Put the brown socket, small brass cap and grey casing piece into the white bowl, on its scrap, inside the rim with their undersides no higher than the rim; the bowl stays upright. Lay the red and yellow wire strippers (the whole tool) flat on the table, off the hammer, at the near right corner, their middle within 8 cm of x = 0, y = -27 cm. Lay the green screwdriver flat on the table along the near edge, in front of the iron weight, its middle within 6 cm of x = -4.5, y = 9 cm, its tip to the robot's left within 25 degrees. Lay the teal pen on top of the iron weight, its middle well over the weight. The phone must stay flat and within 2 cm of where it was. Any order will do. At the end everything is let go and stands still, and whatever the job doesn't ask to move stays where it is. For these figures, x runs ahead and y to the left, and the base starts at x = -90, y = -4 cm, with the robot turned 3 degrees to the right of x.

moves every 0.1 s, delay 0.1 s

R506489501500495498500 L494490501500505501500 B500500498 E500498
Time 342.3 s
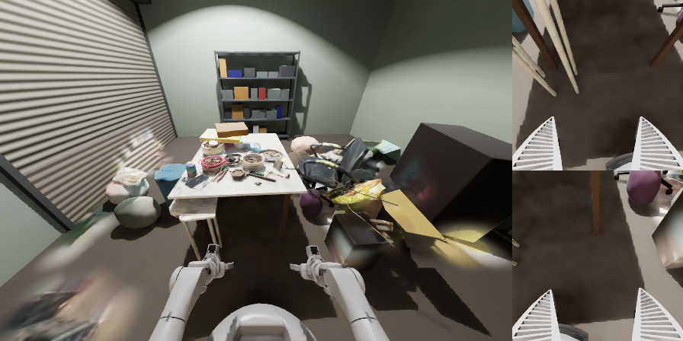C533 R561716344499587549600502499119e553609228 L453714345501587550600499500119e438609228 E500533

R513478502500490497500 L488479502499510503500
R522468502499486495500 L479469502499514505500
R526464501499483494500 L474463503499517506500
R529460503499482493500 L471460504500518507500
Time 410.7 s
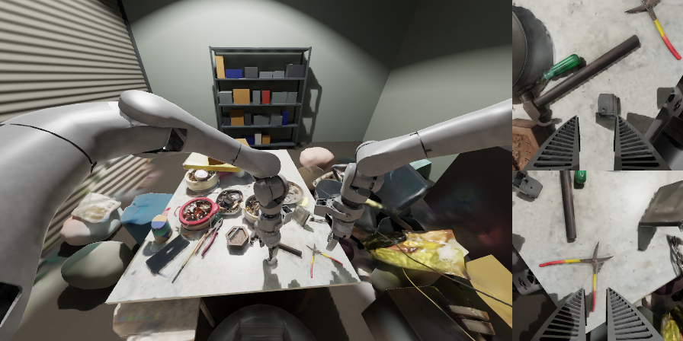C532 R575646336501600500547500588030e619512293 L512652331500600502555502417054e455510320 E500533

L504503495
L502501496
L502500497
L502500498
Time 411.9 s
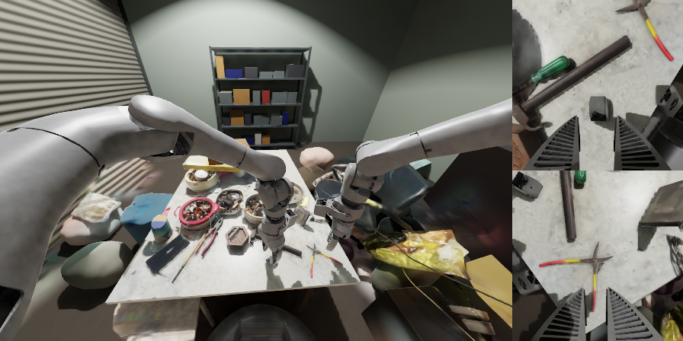C532 R575646336501600500547500588030e619512293 L514653329500600500555500416054e457512320 E500533

L500512500501495499500
L500515501
L499511502
L499511503
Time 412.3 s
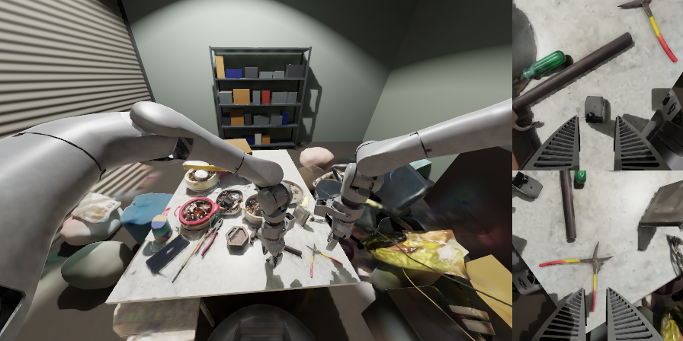C532 R575646336501600500547500588030e619512293 L514657327501600500559500419054e456514321 E500533

L500513504
L500515504
L501514503
L500508503501500500495
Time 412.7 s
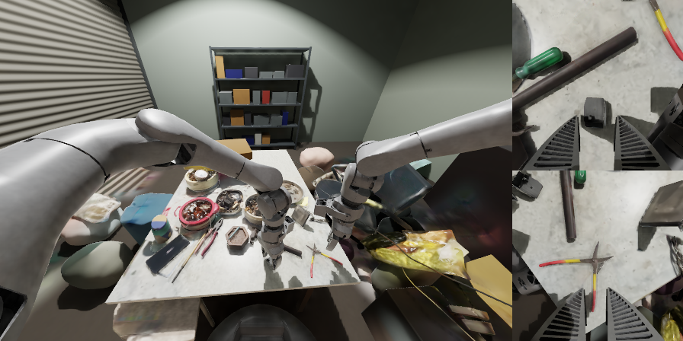C532 R575646336501600500547500588030e619512293 L514661327501600500559500419054e457517321 E500533

L500504503501500500495
L500502504501499500492
L500501504501499500492
L500501504501500500492
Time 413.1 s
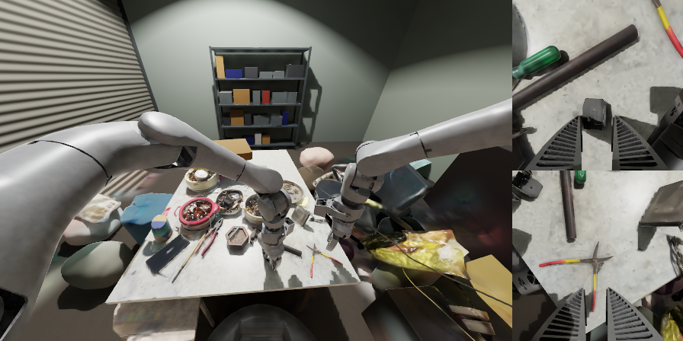C532 R575646336501600500547500588030e619512293 L514663327501600500559500419044e458518321 E500533

L500501504500500500492
L500501504500500500492
L499501502500500500492
L498501499500500500492
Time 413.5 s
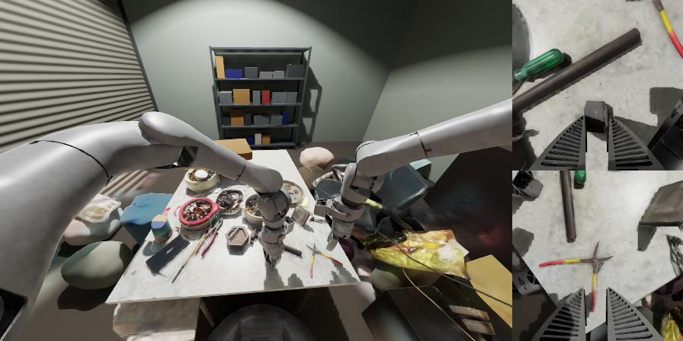C532 R575646336501600500547500588030e619512293 L515663328501600501559500419031e458519321 E500533

L499500499500500500492
L499500500500500500492
L499500500500500500495
L499500500500500500506
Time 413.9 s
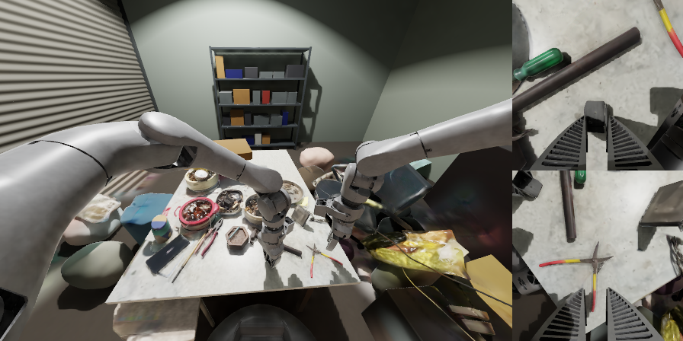C532 R575646336501600500547500588030e619512293 L514663328501600501559500419030e457518321 E500533

L500487501504500498500
L500473501507500496500
L500464509508499495506
L500461518508499495500
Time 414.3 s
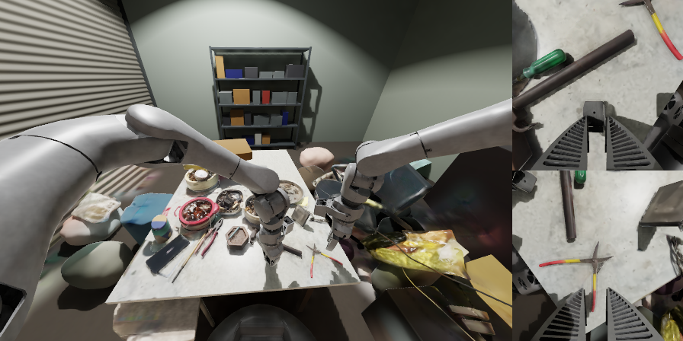C532 R575646336501600500547500588030e619512293 L513657328504600507558503419026e453514321 E500533

L497463531507499496500
L494465541506499497500
L492466545505500497500
L491466546505499497500
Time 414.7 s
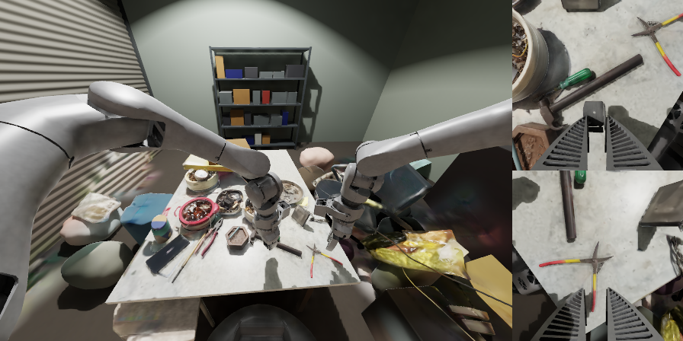C532 R575646336501600500547500588030e619512293 L512644338508599515559507419025e445505319 E500533

L492469542505499498500
L493473537504499498500e492483493
L496483522
L497492511
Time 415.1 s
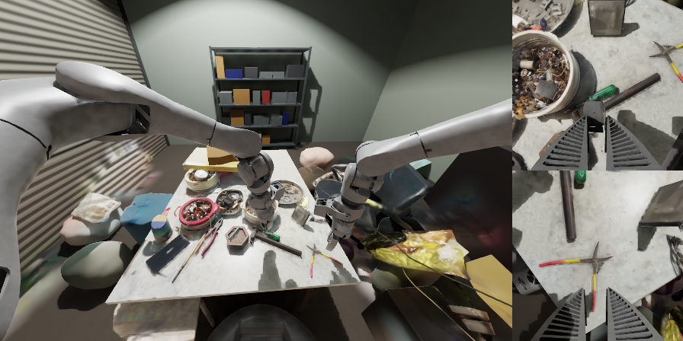C532 R575646336501600500547500588030e619512293 L509634352511597520560509420025e440499317 E500533

L499497503
L499498503
L499498503
L499498502
L500499502
hold
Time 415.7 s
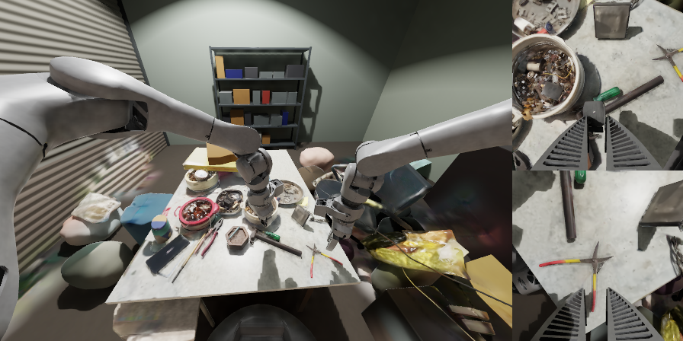C532 R575646336501600500547500588030e619512293 L509633354511597520560509421025e440498316 E500533

hold
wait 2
L502501509501501499500e501502501
L503505531502501498500e505507503
L500510555503500497500e509515506
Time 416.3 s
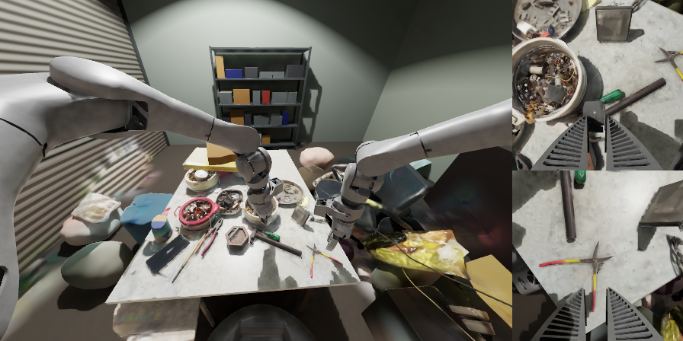C532 R575646336501600500547500588030e619512293 L509633358513597522559510420025e440499317 E500533

L492514568503499497500e512520508
L482516567502499499500e513522508
L475515555501499501500e512520507
L481511532500498501500e508514504
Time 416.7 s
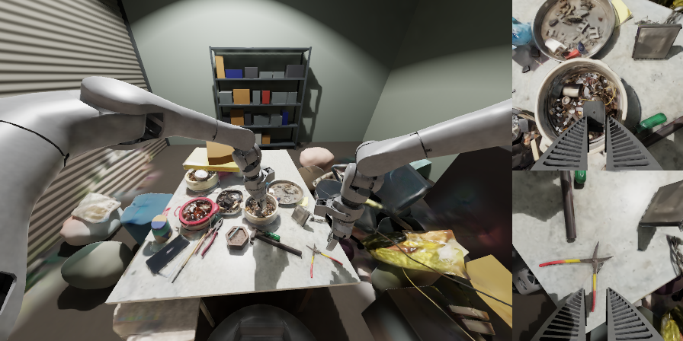C532 R575646336501600500547500588030e619512293 L505637384515595526559512421025e444505319 E500533

L492507511e503507502
L498505500
L500503498
L500502498
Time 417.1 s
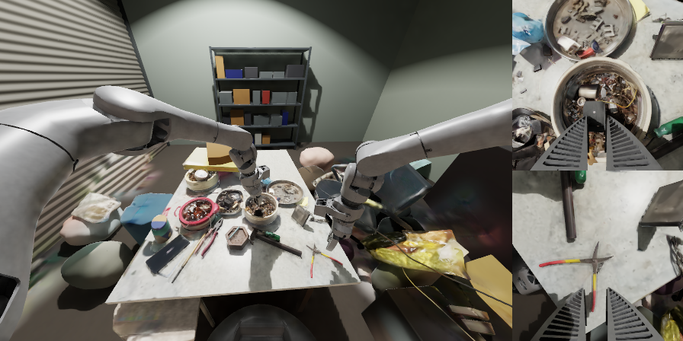C532 R575646336501600500547500588030e619512293 L501639390514595527561513422025e446507320 E500533

L500502498
L500502498
L500502499
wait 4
L501506500
L501512501
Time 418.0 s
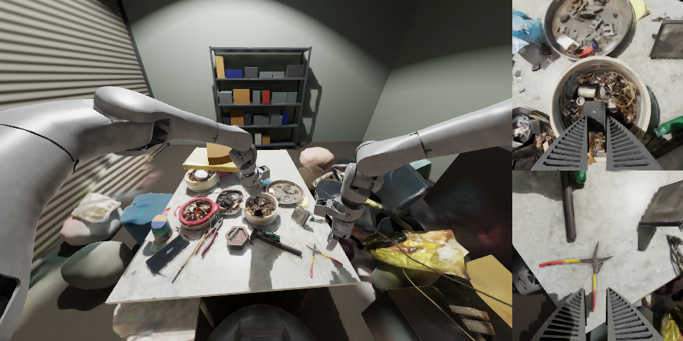C532 R575646336501600500547500588030e619512293 L501639390514595526561513421025e446508320 E500533

L501511501
L503511502
L503513503501501500500
L503511502
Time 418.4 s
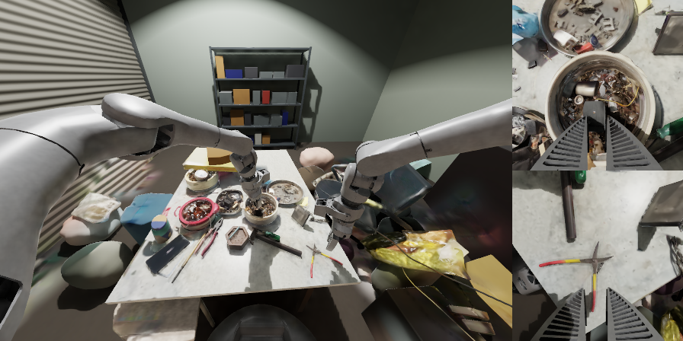C532 R575646336501600500547500588030e619512293 L501644390513596526560513421025e447511321 E500533

L504510502
L504512503
L503512502
L503510502
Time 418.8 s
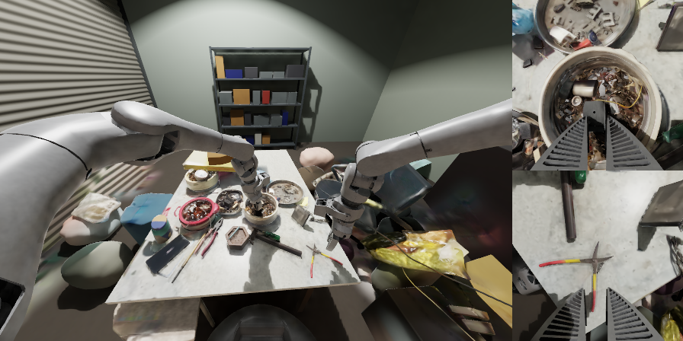C532 R575646336501600500547500588030e619512293 L501649391513596526560514421025e449514321 E500533

L502506501500500499521
L501504499500500500521
L502502498500500500515
L503503497499500499505
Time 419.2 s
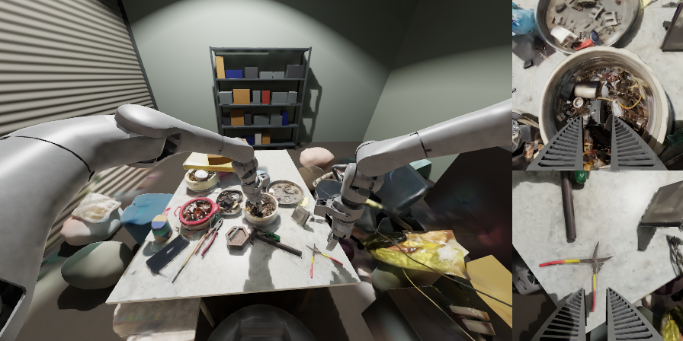C532 R575646336501600500547500588030e619512293 L501650392513595528560515421043e449515321 E500533

L503503496
L503503496
L503503496
L502488495
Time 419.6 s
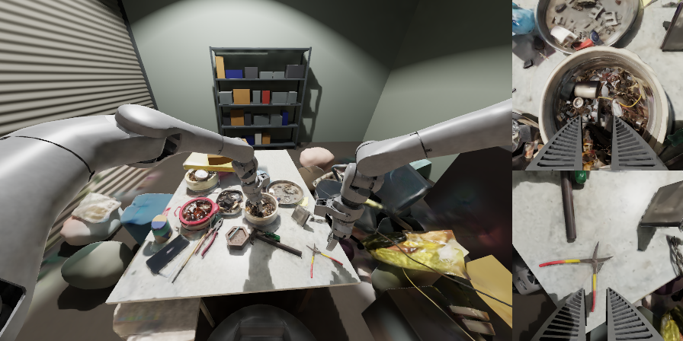C532 R575646336501600500547500588030e619512293 L501650392513595527560515421044e449514321 E500533

L501473493
L489461493501498499500
L478457492502496499500
L464459488502495498505
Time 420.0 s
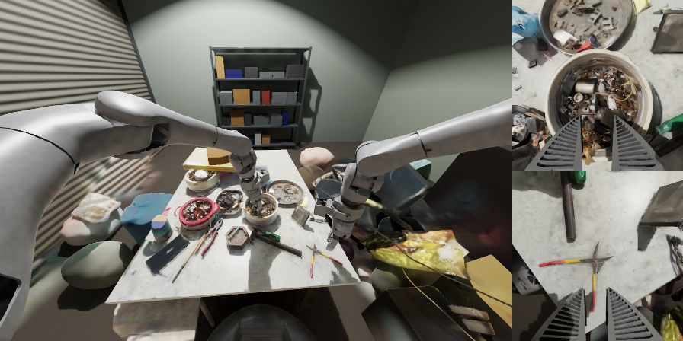C532 R575646336501600500547500588030e619512293 L499641388513595527561514422045e443508319 E500533

L458461486502494498505
L454462485502493497506
L454463484502493497500
L454463484502493498505
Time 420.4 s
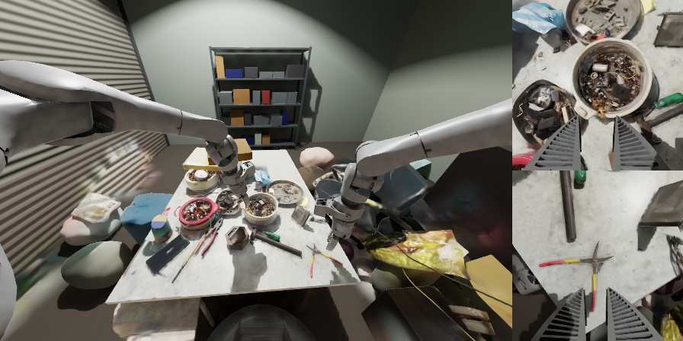C532 R575646336501600500547500588030e619512293 L483627381513594530567514427051e423498311 E500533

L455463484502493498500
L455462484503493497505
L455463484503492497500
L461467486502493497500
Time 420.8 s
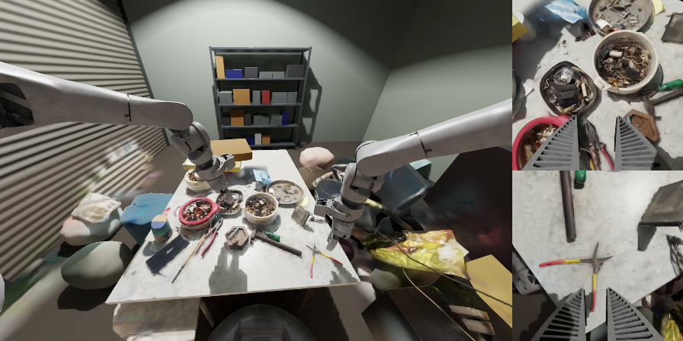C532 R575646336501600500547500588030e619512293 L464614374513593533573514433056e405493298 E500533

L468471488502495498500
L482482494502497499500
L494491500
L500497500
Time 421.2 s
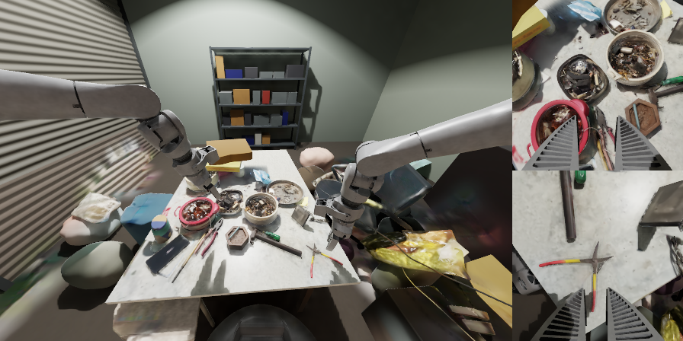C532 R575646336501600500547500588030e619512293 L454606370512592536577514438057e396492287 E500533

hold
hold
hold
hold
hold
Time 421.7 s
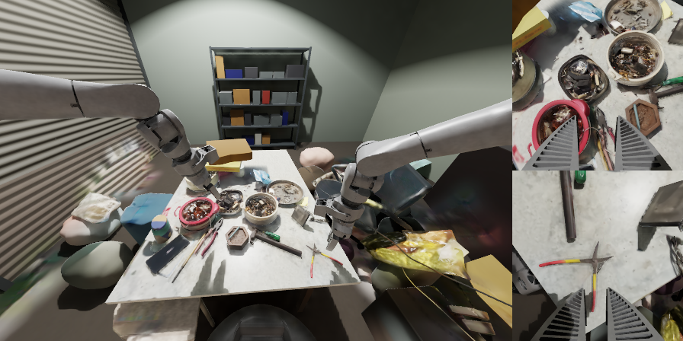C532 R575646336501600500547500588030e619512293 L454605370512592536577514438057e395492286 E500533

hold
R500500504e498500503
R500500514501501498500e490499512
R496501528501501495500e479500525
R486503537501501494500e466503536
R473507539501501494500e456508541
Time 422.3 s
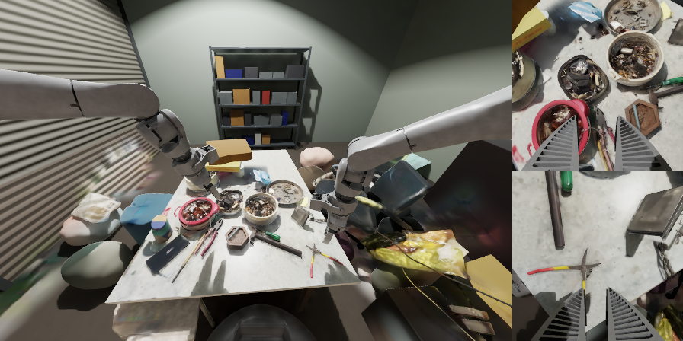C532 R573645345504600502549496587030e613512299 L454605370512592536577514438057e395492286 E500533

R454510538501500496500e448514542
R435514531500500499500e441520539
R421517519499499501500e438525533
R414518506498499503500e440527525
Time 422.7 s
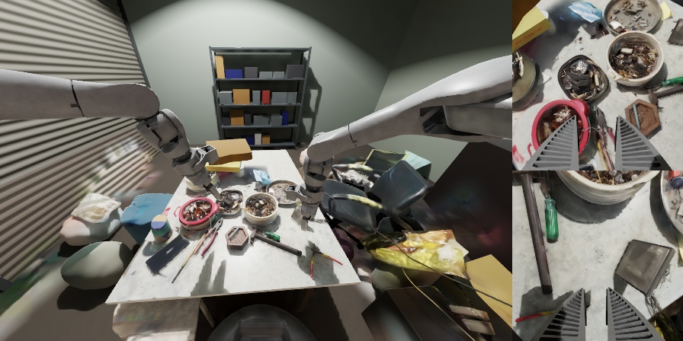C532 R552647361507600504550493586030e594517314 L454605370512592536577514438057e395492286 E500533

R417517494496499505500e447527517
R431514489496499504500e458523510
R457510488497499503500e473515505
R483506492e489507502
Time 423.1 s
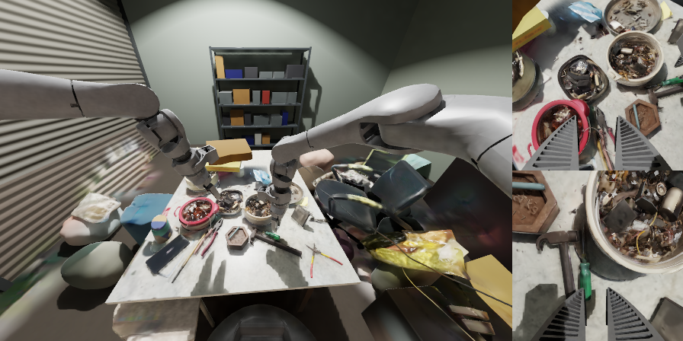C532 R522652361501600501549499587030e575526320 L454605370512592536577514438057e395492286 E500533

R496503497
R497502499
R498501499
R498501499
R498501499
R498501499
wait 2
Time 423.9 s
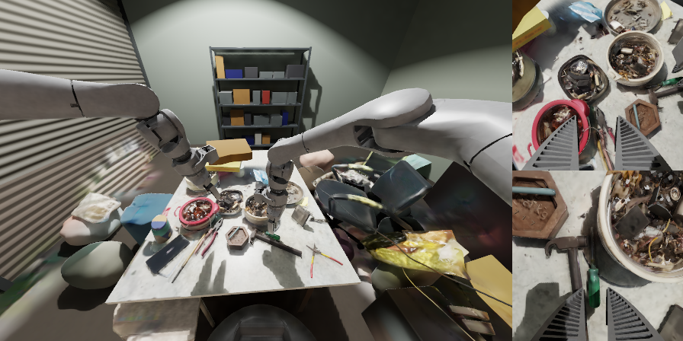C532 R520653359500600500549500587030e573527321 L454605370512592536577514438057e395492286 E500533

hold
R502504499500501499500
R504508498
R503513499
R503515499
R503511500
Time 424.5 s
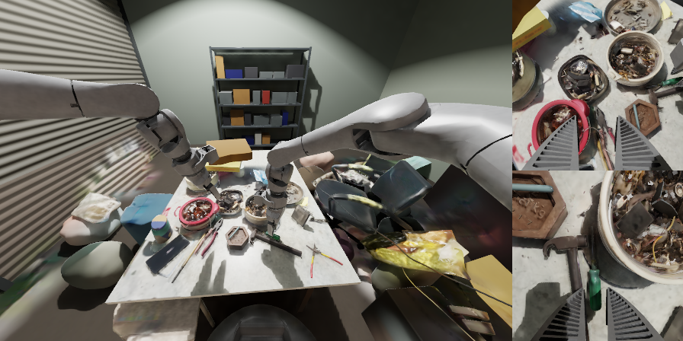C532 R520656359500600500550500587030e572529321 L454605370512592536577514438057e395492286 E500533

R503511500
R503514501
R503515500
R503514500
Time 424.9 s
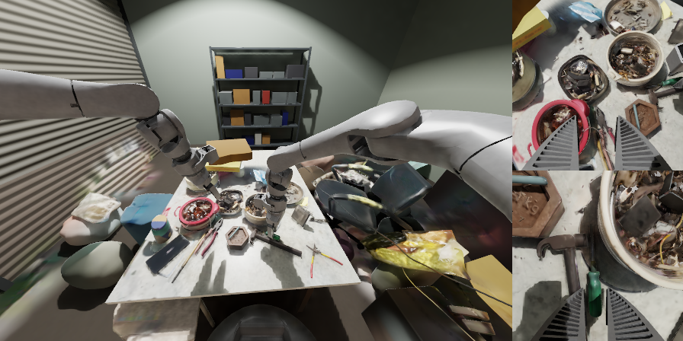C532 R520660359500600500550500587030e572532321 L454605370512592536577514438057e395492286 E500533

R503508500500500500495
R503504499500500500495
R503502499500500499492
R503501499500500499492
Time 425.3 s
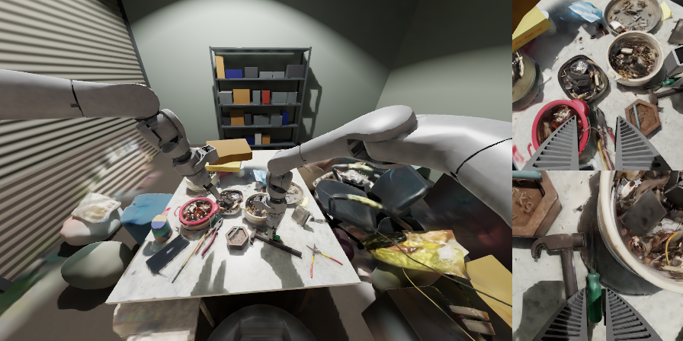C532 R520663359500600501550500587024e572534321 L454605370512592536577514438057e395492286 E500533

R503501499500500499492
R504501500500500499492
R503501499500500500495
R502501499499500500495
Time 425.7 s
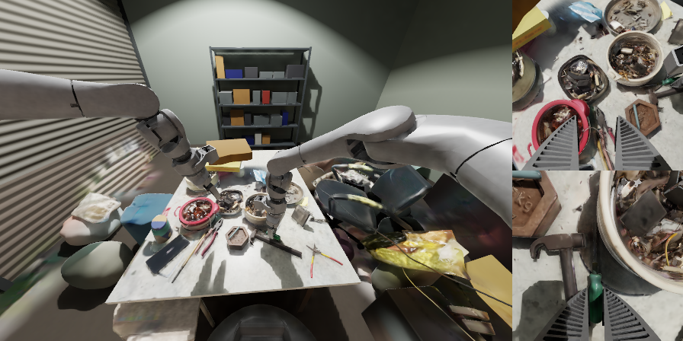C532 R520663359500600501550499587019e572533321 L454605370512592536577514438057e395492286 E500533

R504488496499497499506
R506474493500494499500
R504465493501491500500
R501462492501490500500
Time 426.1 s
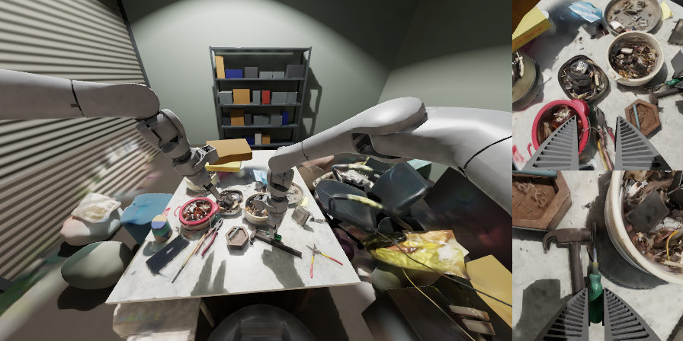C532 R521658356500600500545500589019e574529321 L454605370512592536577514438057e395492286 E500533

R489463484501487500500
R479464478501485500500
R477469477501485500500
R479473480501486499500e487473498
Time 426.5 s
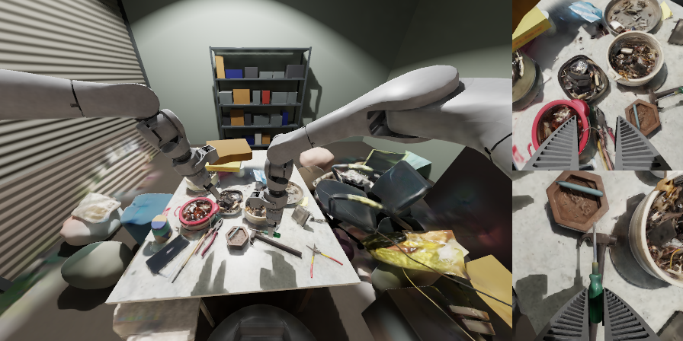C532 R516645348500600500529500596019e575518320 L454605370512592536577514438057e395492286 E500533

R489484489501492499500e490482499
R496493499501497500500
R499498502
R499499502
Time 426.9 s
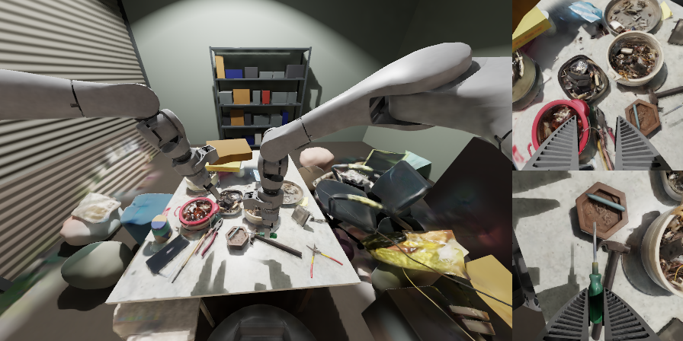C532 R512640344500600500520500598019e572513320 L454605370512592536577514438057e395492286 E500533

R499499503
R499499503
R500499502
hold
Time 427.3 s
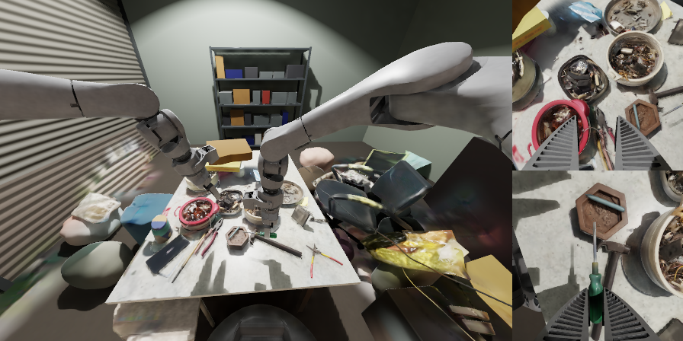C532 R512639344500600500519500598019e572513320 L454605370512592536577514438057e395492286 E500533

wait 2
R495506496500499499500e495506502
R482519483500497499500e486523505
R467533462499494499500e476543506
R458541443498492498500e470558504
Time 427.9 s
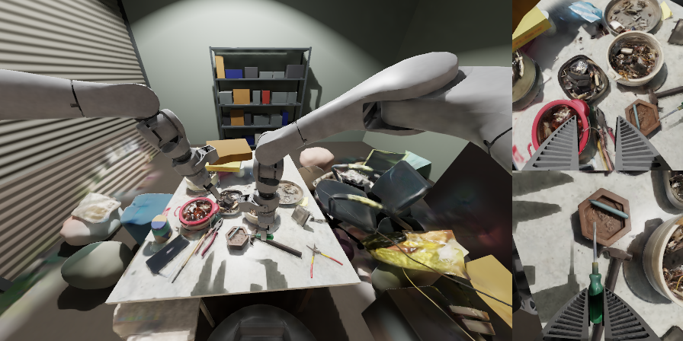C532 R506643342500600503516497599019e569518320 L454605370512592536577514438057e395492286 E500533

R455538435497491499500e467562499
R460530438497492500500e472555495
R475519455497494501500e482537494
R490510476497497500500e492518497
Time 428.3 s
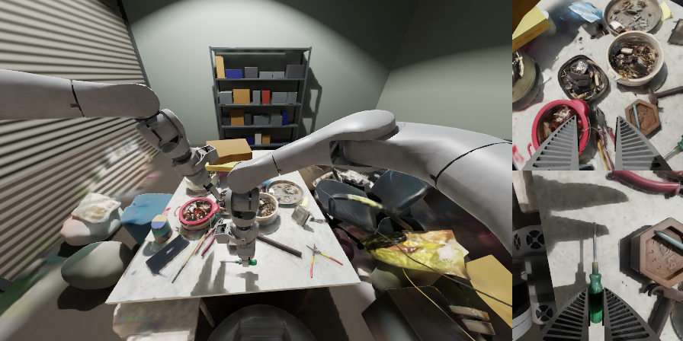C532 R490655322500600502506498600019e558537321 L454605370512592536577514438057e395492286 E500533

R499503491
R500500497
R500500498
R500500498
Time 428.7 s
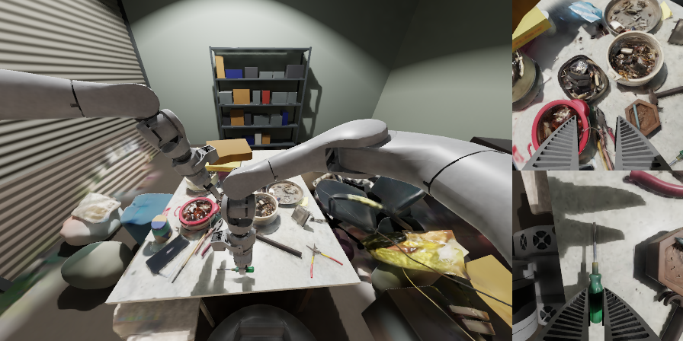C532 R488656318500600501504499600019e556541320 L454605370512592536577514438057e395492286 E500533

R501500498
hold
hold
hold
